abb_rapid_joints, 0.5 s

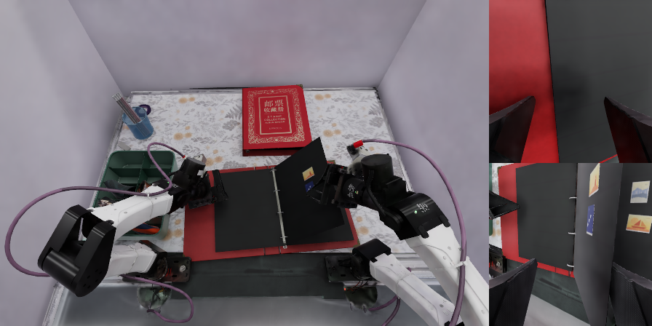R joints 23 38 44 -48 -11 33, 167 -174 195, 59 46 -66, 11 -86 -51, 73. L joints -29 74 29 -12 5 -40, 222 140 36, 44 -34 -83, 7 -91 41, 80. Camera -128 21 852, 52 2 -86, 0 -100 -2
T_ROB_R: MoveAbsJ [23.2,38.1,43.9,-48.1,-11.4,33.1], vmax, fine, tool0;
T_ROB_R: g_MoveTo 72.5;
T_ROB_L: MoveAbsJ [-28.9,74.0,29.4,-12.2,5.3,-39.5], vmax, fine, tool0;
T_ROB_L: g_MoveTo 79.5;

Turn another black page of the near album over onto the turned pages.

T_ROB_R: MoveAbsJ [34.4,40.1,47.4,-45.6,2.1,40.6], vmax, fine, tool0;
T_ROB_R: g_MoveTo 64.8;
T_ROB_L: MoveAbsJ [-32.3,64.6,39.6,-21.4,7.9,-50.4], vmax, fine, tool0;
T_ROB_L: g_MoveTo 80.3;
